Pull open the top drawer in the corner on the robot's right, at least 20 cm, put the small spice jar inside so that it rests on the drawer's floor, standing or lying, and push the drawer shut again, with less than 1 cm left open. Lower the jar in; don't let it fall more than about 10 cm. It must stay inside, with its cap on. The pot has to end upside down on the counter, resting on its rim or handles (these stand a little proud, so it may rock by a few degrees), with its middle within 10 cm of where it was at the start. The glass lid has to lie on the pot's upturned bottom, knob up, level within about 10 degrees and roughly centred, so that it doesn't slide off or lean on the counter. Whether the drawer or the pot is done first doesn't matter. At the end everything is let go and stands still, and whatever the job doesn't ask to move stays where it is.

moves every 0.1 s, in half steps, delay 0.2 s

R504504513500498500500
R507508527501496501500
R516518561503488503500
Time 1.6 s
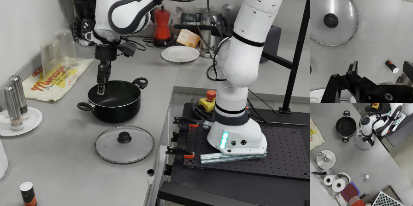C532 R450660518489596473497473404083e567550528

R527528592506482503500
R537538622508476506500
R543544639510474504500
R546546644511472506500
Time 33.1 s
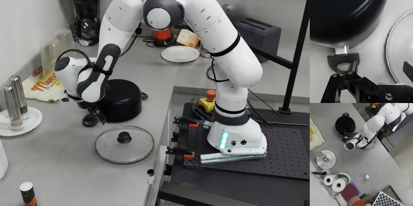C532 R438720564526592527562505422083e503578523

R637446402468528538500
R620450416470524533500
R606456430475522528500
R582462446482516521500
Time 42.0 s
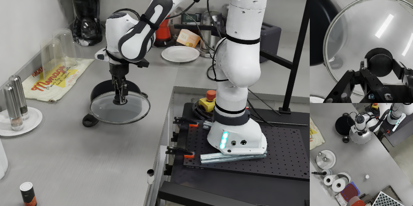C532 R461690558499600499542500409047e550551533

R480486582
R478486591
R480486574
R480486579
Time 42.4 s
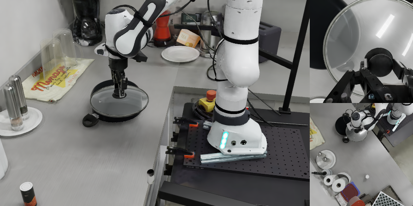C532 R459689570499600500542501409047e545552534

R478486582
R476484592
R480484576
R479486581
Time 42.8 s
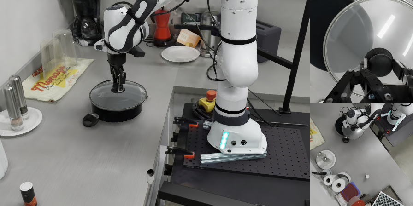C532 R456690582499600501542501409047e540554536

R478486582
R478484585
R480484576
R483486568
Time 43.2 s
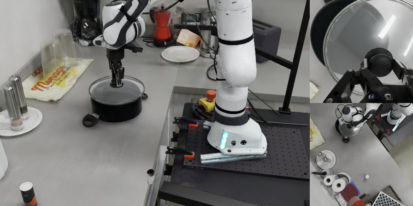C532 R454690593499600501542501409047e534557538

R483488557
R485488547
R486488540
R489486534
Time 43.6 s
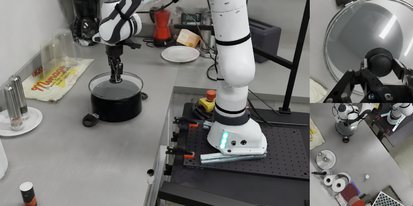C532 R452690603499600501542501409047e529559540

R490486527
R493484521
R493488513
R494492508
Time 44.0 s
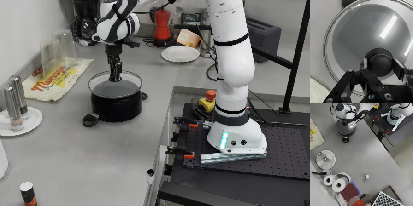C532 R451691608500600501542501409047e525561541

R494496506
R496494504
R494490503
R493484504
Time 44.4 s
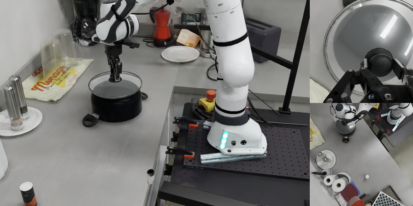C532 R451693609500600501542501409047e524562542

R493480504
R493480504
R494480503
R496482501
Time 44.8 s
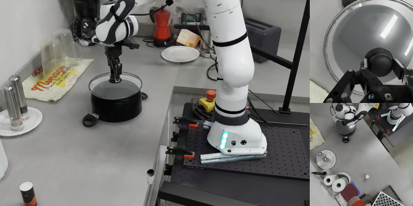C532 R451694609501600501543501409047e523563542

R499486499
R503490497
R504494496
R504496496
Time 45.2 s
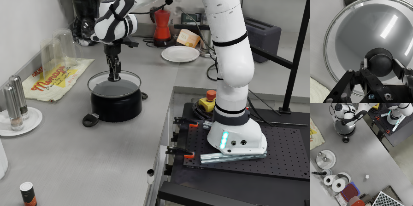C532 R450692610500600501542500409047e523563542

R504496496
R503496497
R503498497
R504500499
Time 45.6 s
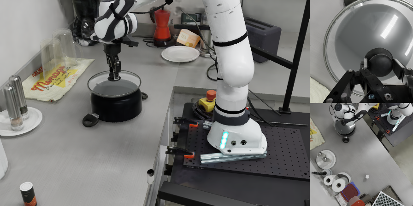C532 R450692610500600500542500409047e523563542

R504506499
R506514500
R506528500
R506540503
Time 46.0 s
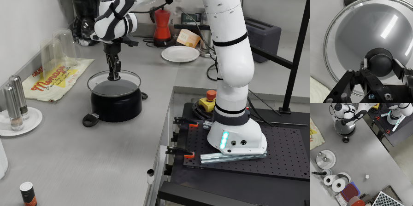C532 R450691610500600500542500409047e524563542

R501542504
R499546507
R493544510
R492542511
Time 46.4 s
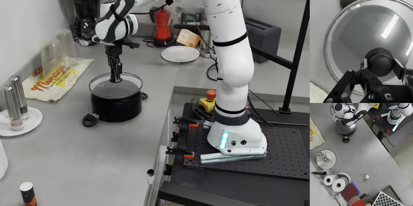C532 R451694609501600498542498409047e523563543

R492538511
R492536511
R492534511
R492532511
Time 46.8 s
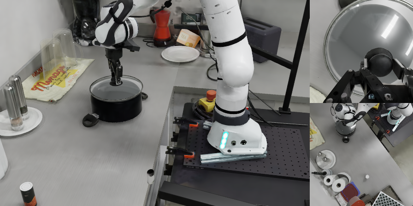C532 R452697608502600498542498409047e521564543

R492530511
R492526511
R492522511
R493520510
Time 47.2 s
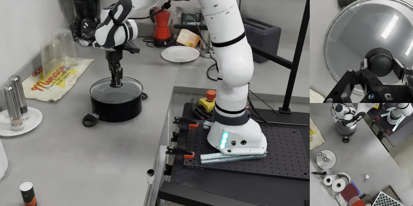C532 R452700609502600498542498409047e520565544

R493518510
R494518508
R496512507
R497506503
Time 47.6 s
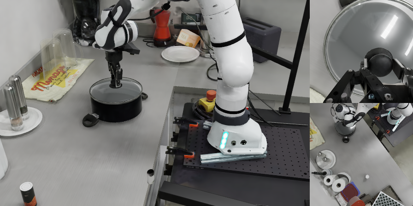C532 R451701609501600499542499409047e519566544

hold
hold
R499502501500500500518
R499502501500500500518
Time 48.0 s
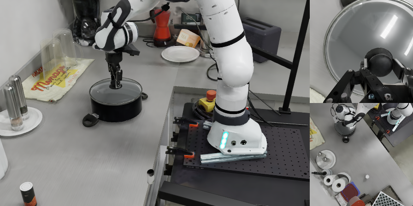C532 R451702610500600500542500409047e518567544

R499502501500500500518
R501502499500500500512
R503504497
R503504497
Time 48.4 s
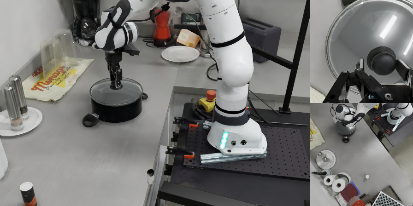C532 R450702610500600500542501409063e518567544

R504504499
R504504499
R504504499
R504504499
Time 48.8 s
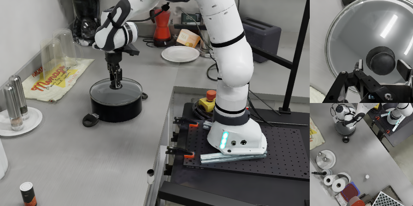C532 R450702610500600500542500409065e518567544

R503502497
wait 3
R501490499
R501480499
R501454499
R501428499
R504408499
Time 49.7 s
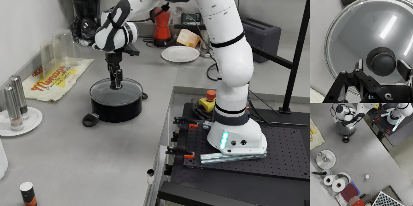C532 R450702610500600500542500409065e519566544

R508396497
R510418496
R511444494500502494500
R511470494501502493500
